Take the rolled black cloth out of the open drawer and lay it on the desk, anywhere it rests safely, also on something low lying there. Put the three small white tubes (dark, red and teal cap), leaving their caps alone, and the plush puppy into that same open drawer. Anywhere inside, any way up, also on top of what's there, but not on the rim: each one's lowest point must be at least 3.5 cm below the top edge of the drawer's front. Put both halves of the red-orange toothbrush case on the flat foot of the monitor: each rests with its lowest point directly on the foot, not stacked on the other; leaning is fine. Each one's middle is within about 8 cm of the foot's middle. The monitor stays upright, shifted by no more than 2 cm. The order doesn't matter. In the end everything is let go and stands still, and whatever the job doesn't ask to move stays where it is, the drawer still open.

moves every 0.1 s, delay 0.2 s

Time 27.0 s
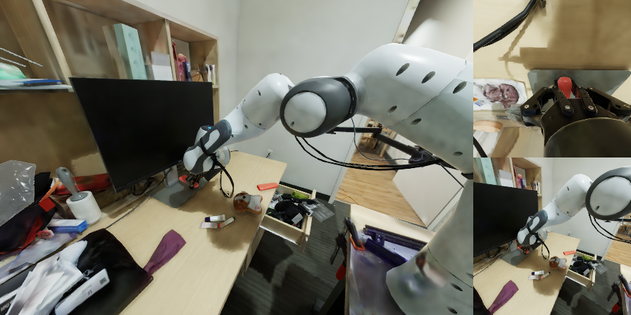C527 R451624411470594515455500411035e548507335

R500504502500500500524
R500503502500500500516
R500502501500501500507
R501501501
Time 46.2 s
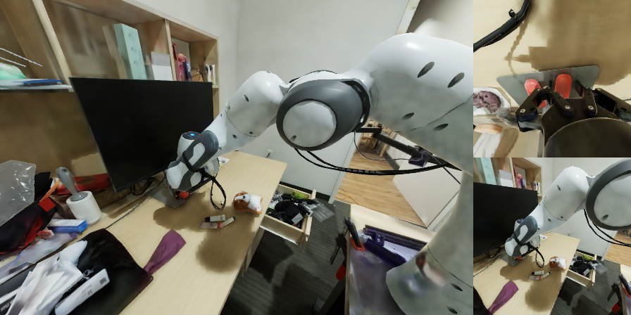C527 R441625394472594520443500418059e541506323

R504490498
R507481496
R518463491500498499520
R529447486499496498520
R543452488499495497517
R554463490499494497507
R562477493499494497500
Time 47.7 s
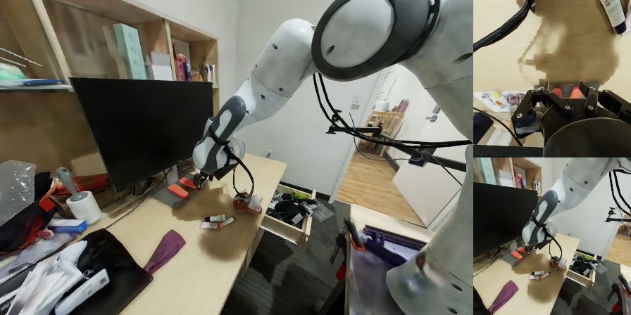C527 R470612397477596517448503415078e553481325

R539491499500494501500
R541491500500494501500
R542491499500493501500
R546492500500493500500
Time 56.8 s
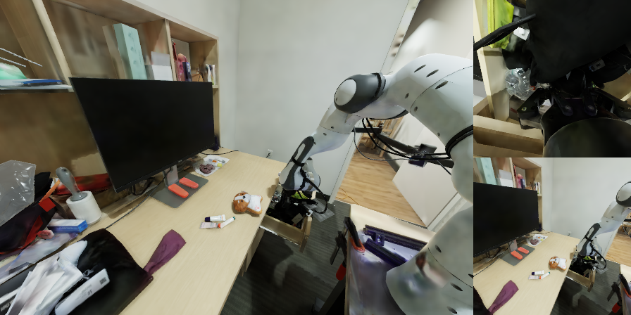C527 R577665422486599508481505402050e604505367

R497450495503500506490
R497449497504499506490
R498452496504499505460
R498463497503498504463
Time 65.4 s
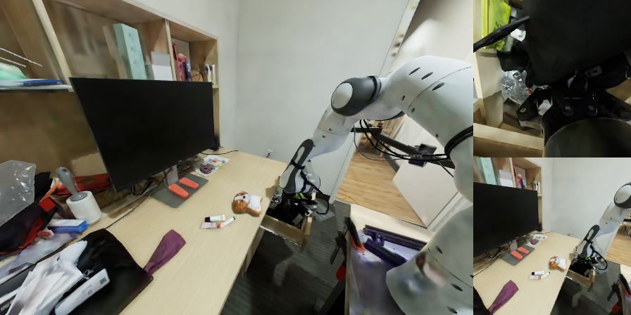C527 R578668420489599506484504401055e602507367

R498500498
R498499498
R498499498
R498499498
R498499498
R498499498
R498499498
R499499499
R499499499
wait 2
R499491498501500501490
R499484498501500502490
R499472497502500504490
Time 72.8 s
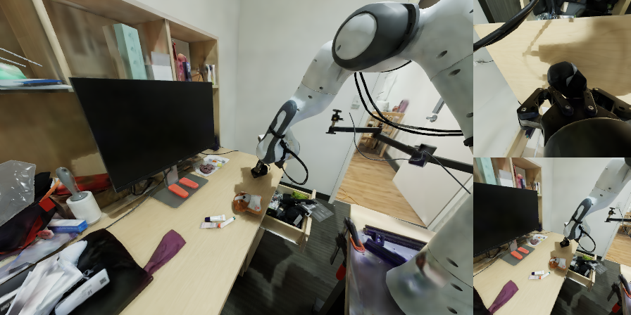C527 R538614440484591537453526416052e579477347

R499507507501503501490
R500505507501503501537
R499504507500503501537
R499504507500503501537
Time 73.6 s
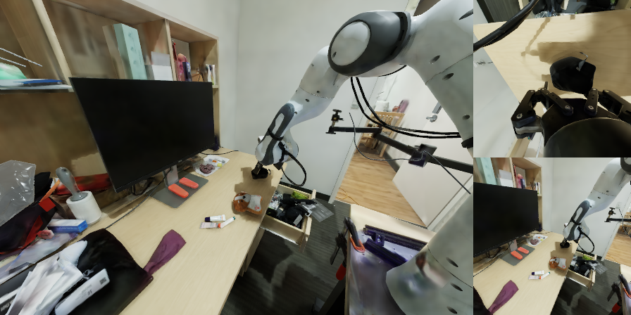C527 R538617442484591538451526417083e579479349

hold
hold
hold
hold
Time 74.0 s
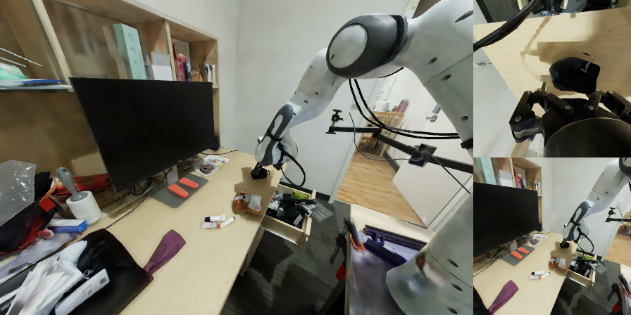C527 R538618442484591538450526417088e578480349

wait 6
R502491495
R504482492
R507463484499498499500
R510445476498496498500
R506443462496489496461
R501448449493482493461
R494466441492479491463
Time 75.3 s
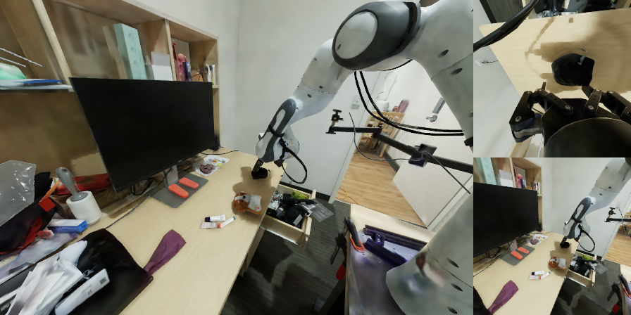C527 R538610441484590539450527417086e580475346

R489483438492480492474
R486495439493481492484
R490500452494485494494
R490502454495485494500
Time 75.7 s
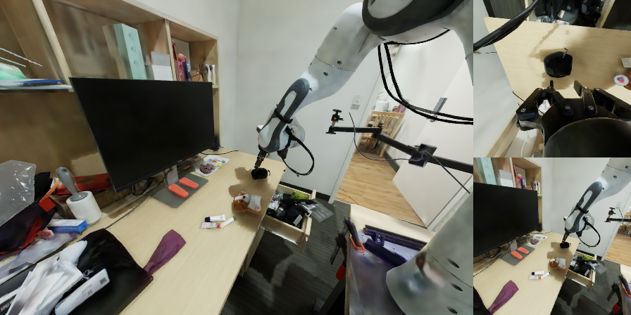C527 R535600429484593532465525410052e583464337

R489501455495484494500
R487501452495483493500
R490498460496485494500
R489497459496485494500
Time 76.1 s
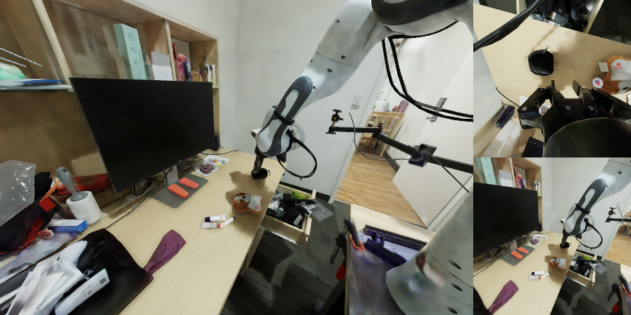C527 R530602416484595526478522405049e582461334

R489497457495484493500
R487498453495483493500
R490497462496485494500
R490497461496485494500
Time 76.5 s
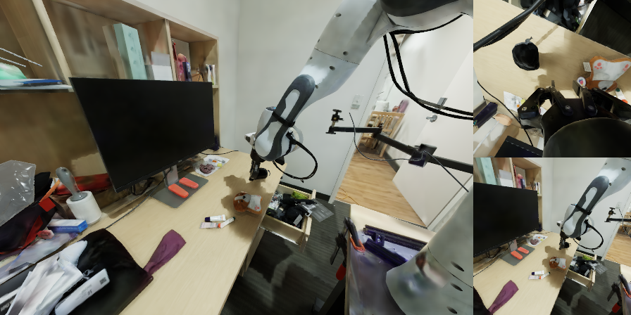C527 R525604405486597521490520402049e580460331

R490498459495484494500
R488499455495483493500
R491497463496485494500
R490497462497485494500
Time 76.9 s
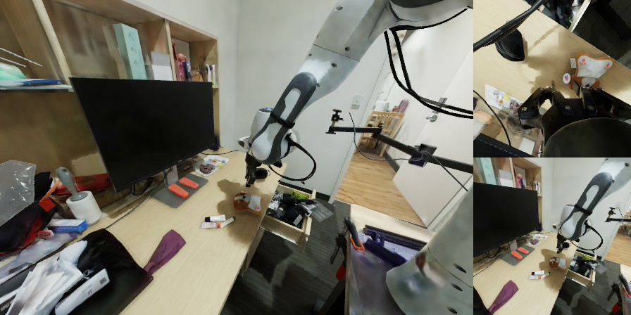C527 R519605394487598515503516401049e579459328

R489497461496484494500
R488498456496483493500
R491497465497485494500
R491497464497485494500
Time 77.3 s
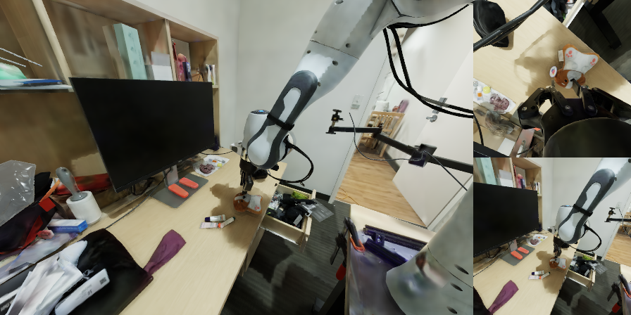C527 R514607383490599510515512402049e577458326

R490498463497484494500
R488499459496483494500
R491497467497486495500
R492502471497487495500
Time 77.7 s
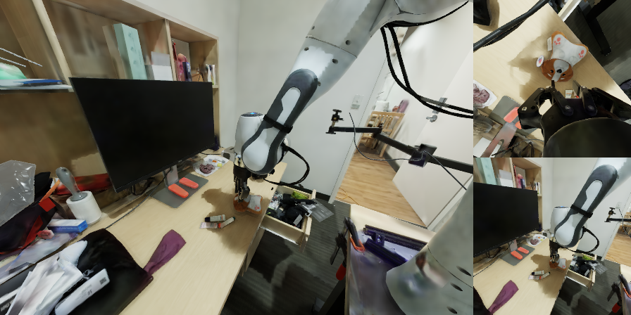C527 R510608374493600506526508404049e575458324

R494506477498487495500
R495509480498487495500
R495511482498488495500
R494511486498490496500
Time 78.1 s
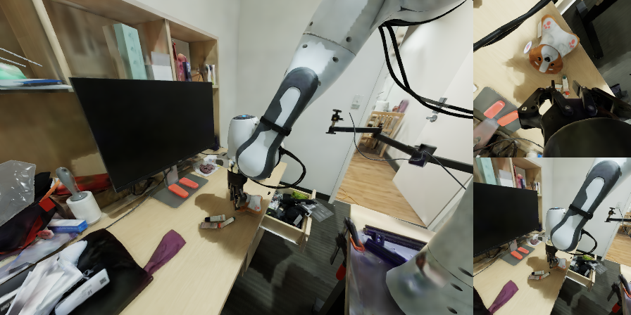C527 R505610362496600502537504407049e573459322

R495511492498492497500
R496511497499494497500
R497511500499495498500
R498511501500495498500
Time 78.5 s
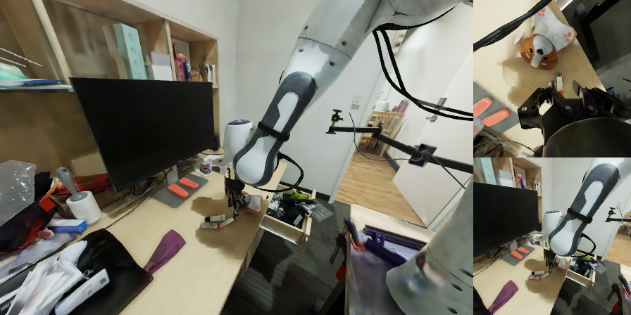C527 R504612357498600500542501409049e571460322

R497511501500495498500
R497511502500496499500
R497508503501496499500
R497505504501497499500
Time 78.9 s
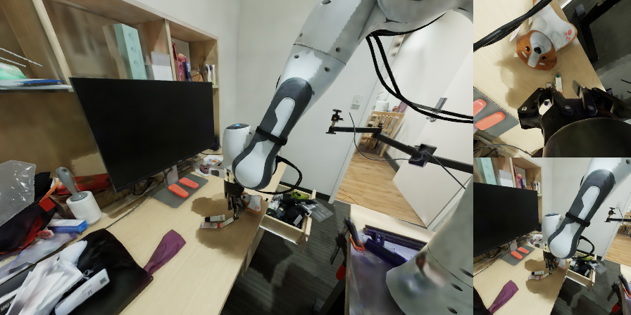C527 R504616356499600499544500410049e569462323

R497502504501497500500
R497501505501497500500
R497501505501497500500
R497501505501497500500
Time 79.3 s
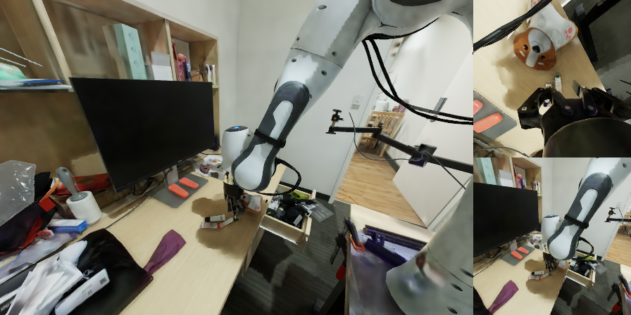C527 R504617356500600499544499410049e568463324

R498501504
R499501503
R500501502
hold
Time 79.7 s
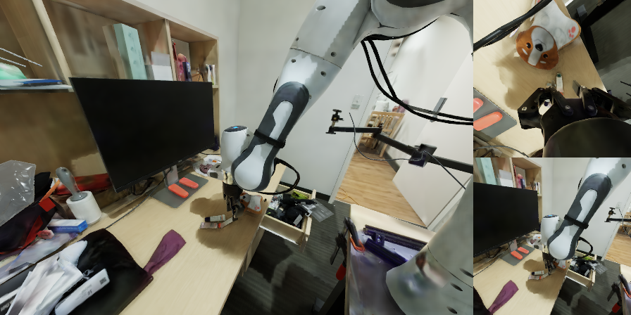C527 R503617357500600500546500411049e568463324

hold
hold
hold
hold
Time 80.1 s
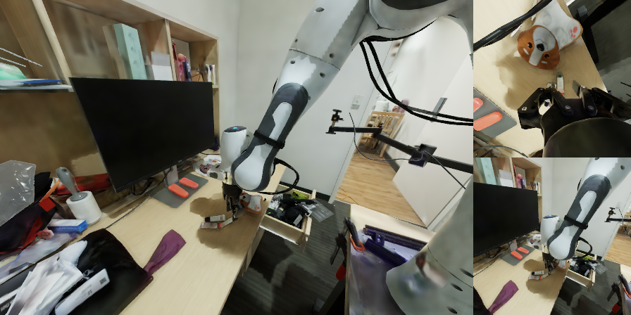C527 R503617357500600500547500412049e568463324

hold
R500499498
R500499498
R500499498
R500506498500501500490
R500513499500501500490
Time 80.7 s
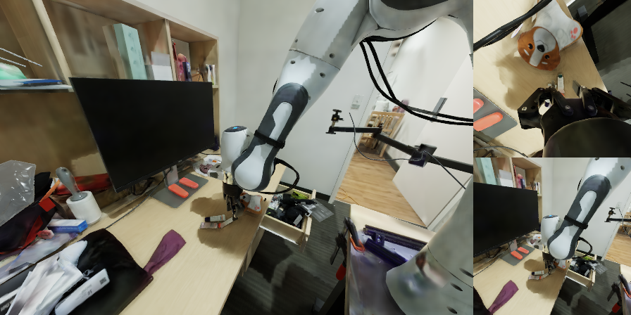C527 R503617358500600500546500411049e568464324

R500519499500501500492
R499523500
R498522502
R498520504
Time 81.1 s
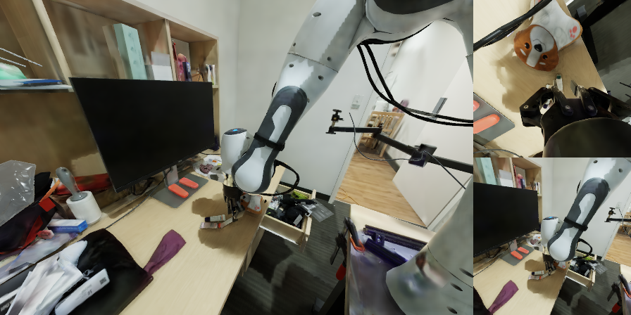C527 R504620356501600499547499412039e567465325

R497516505
R497512505
R497509504
R498507504
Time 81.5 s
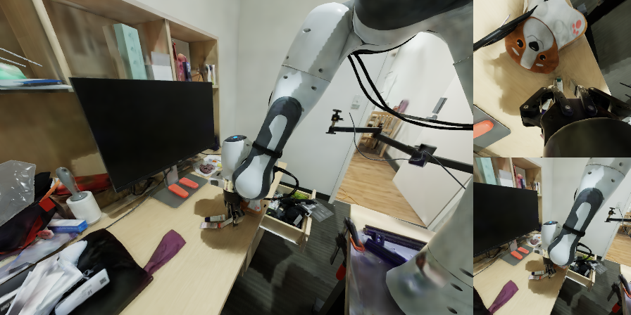C527 R504625356500600498547498412038e565468327

R498506504
R498505504
R498504504502502500463
R498504503502502500463
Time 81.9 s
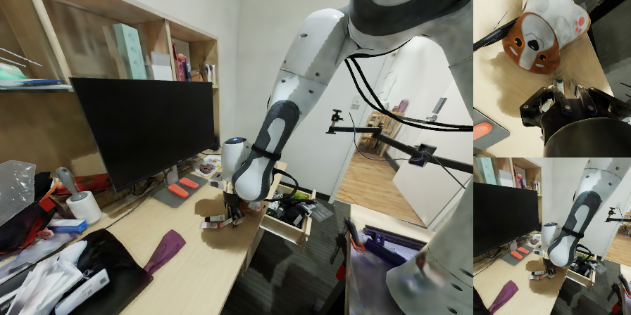C527 R504627356500600498547498412038e564470328

R499504503502502500466
R500504501502502500476
R501504501502502500485
R501504501501501500485
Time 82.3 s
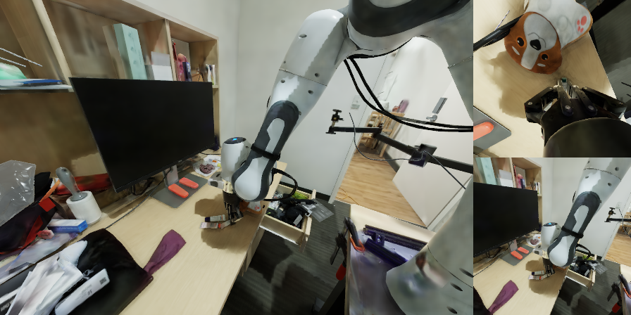C527 R503627357500600499546499411016e564470328

R501504501501501500485
R501504501
R501504501
R502504500
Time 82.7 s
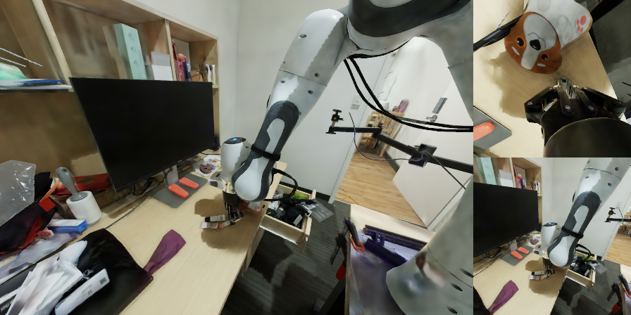C527 R503627357500600499546499411015e564470328

R502504500
R502498500
R502492500
R502480500
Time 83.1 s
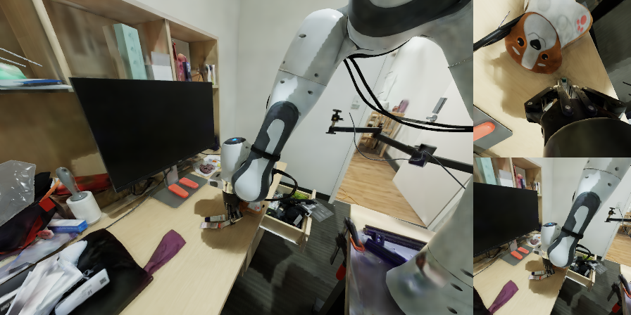C527 R503627357500600500546500411015e564469327

R502468500
R502462500
R504459498
R507467495
R508475493
R509483492
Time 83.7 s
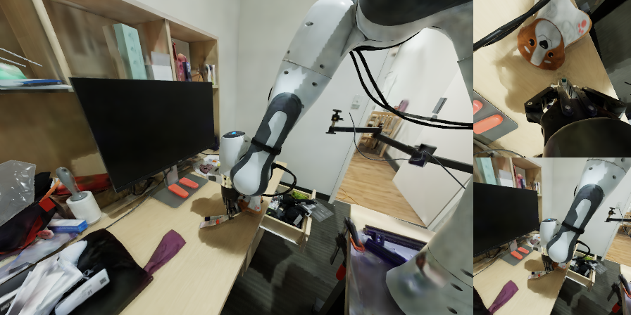C527 R501621359499600501546502411015e565467326

R509488492
R508489493
R507489494
R505489495
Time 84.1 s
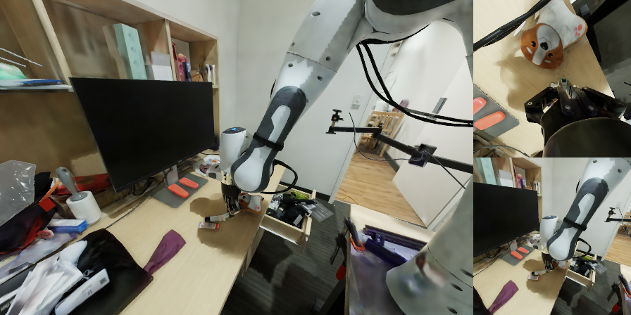C527 R502618359499600502546502411015e567464325

R504490497
R502494497
R501498498
hold
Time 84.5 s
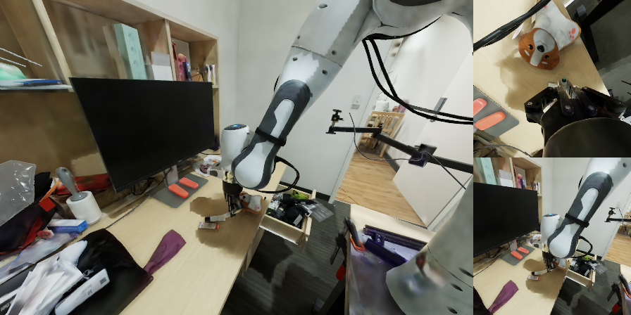C527 R503616358500600500545500410015e569463324

R499503501
R499503502
R498502502
R498502502
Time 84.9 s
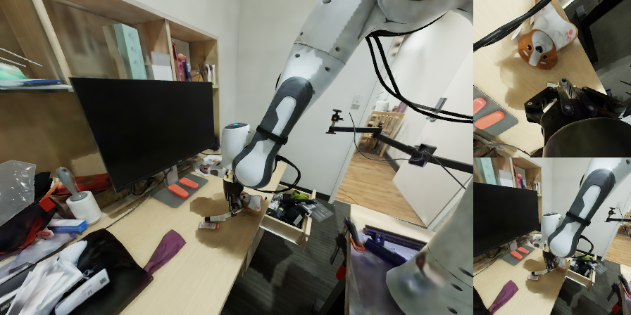C527 R504615357500600500545500411015e570462323

R498502502
R498502502
R498502502
R498502502
R499494503501503500490
R501485504501506501490
R511479513502510501490
R523474521502514501490
R531473524502515501490
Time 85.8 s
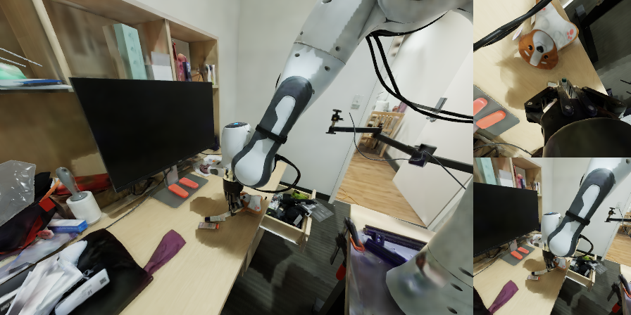C527 R504614357500600500544500410015e570462323

R539477526502515501490
R542482525502514501490
R543486525502514501490
R533489518502511501490
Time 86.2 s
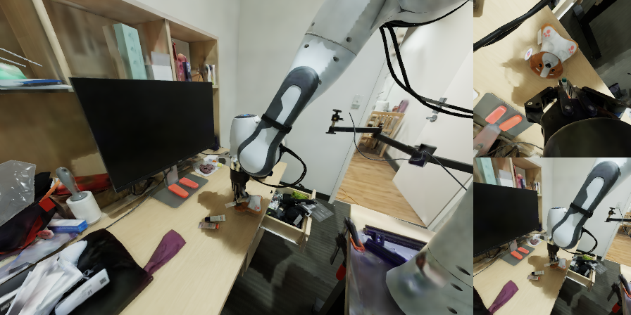C527 R510609366498600501532502405015e575458323

R532490519503511501490
R532491521503511502490
R535490524503512503490
R529491519503510502490
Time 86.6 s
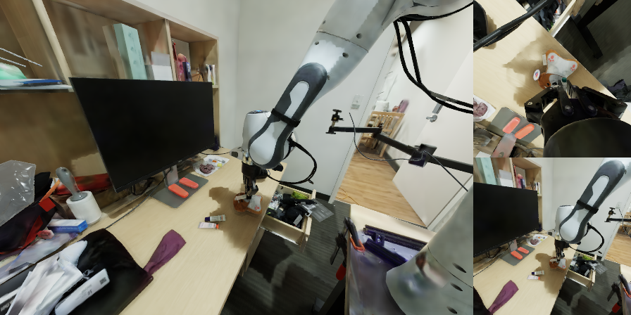C527 R520607374498600502521502402015e580456324

R531490521503510502490
R532490522503510502490
R535490526503512503490
R529491521503509502490
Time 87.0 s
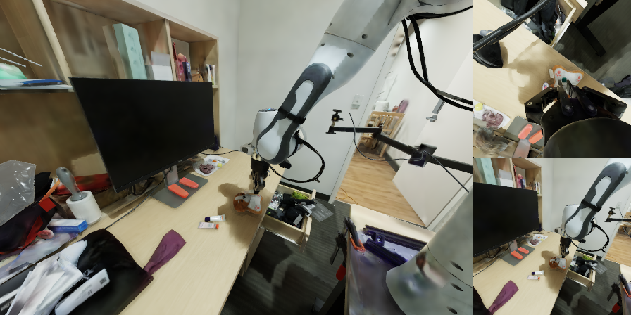C527 R528606381497600503512503401015e583455325

R531492521503509502490
R532493521504509502490
R535493524504511503490
R529493519503509502490
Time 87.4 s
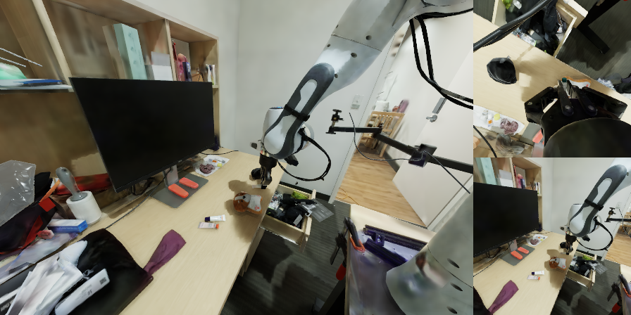C527 R539605390496600505499505400015e587454327

R532495518503509502490
R534498518503510502490
R538500520503511502490
R531501516503509502490
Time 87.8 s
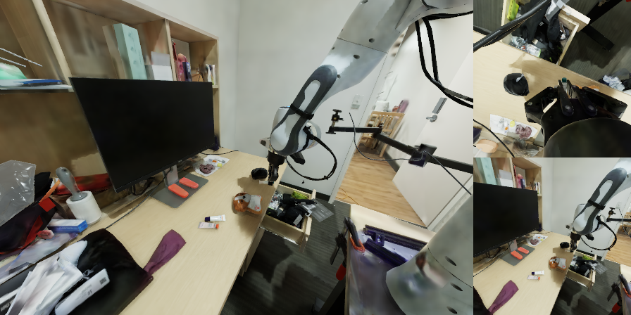C527 R547605396496600506490506401015e590454329

R532505515503509502490
R534510514503510502490
R538514515503511502490
R531513512503509502490
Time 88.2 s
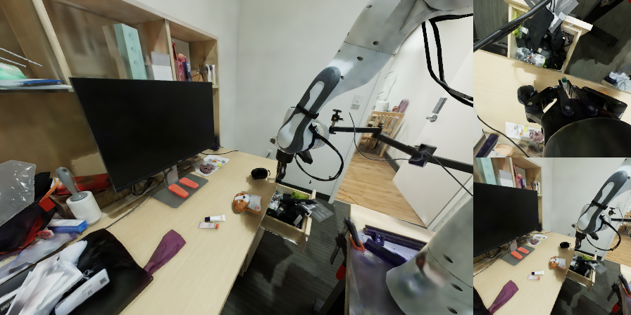C527 R558606402495600508479507403015e593455331

R532517512503509501490
R532520511503509502490
R535523512503510502490
R528520509503508501490
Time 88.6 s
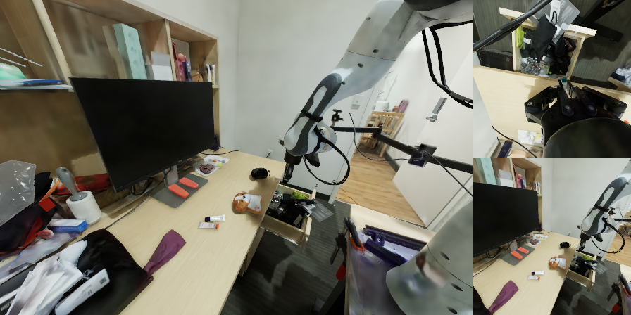C527 R569610406494599510468508405015e596457335

R524526509503508501490
R519531510503507502490
R520537512503508502490
R515531512502506502490
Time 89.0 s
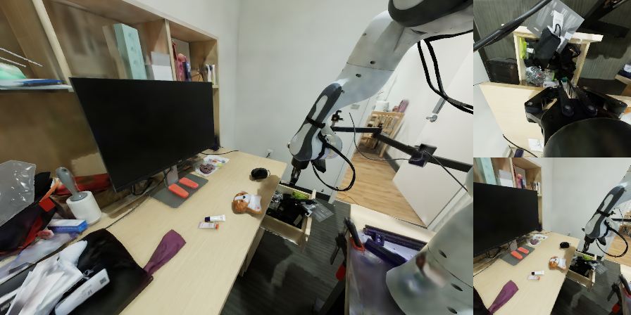C527 R578615409495599512461509409015e599460340

R506536513502504501490
R497541513
R491547513
R491540511
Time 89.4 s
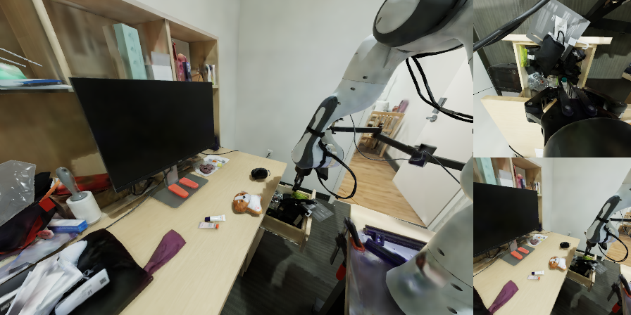C527 R585625411495599513454509412015e601467348

R490542512
R487544513
R485547515
R486539513
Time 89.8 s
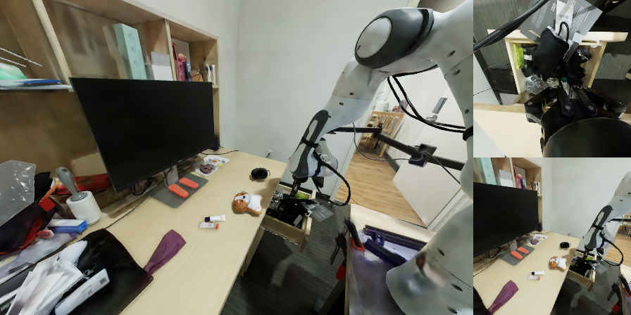C527 R584637412495599513454509412015e599477355

R485541513
R484543514
R483545515
R485538513
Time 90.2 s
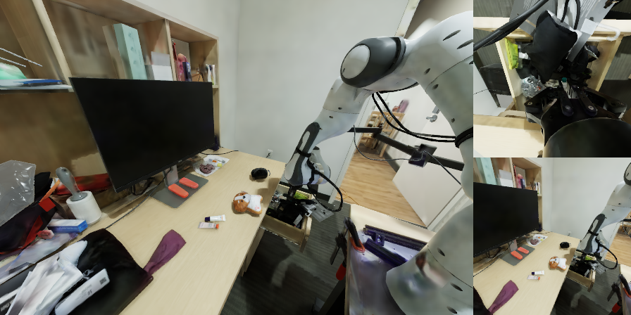C527 R582648415494599513455509411015e598487360

R487536512
R489531511
R491527510
R492524509
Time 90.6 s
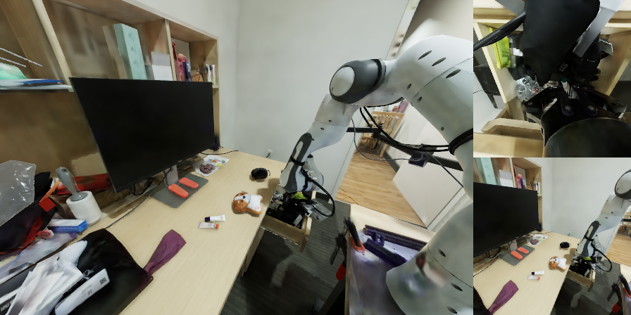C527 R578658417494599513455508411015e596496363

R494518507
R495515506
R496513505
R496512505
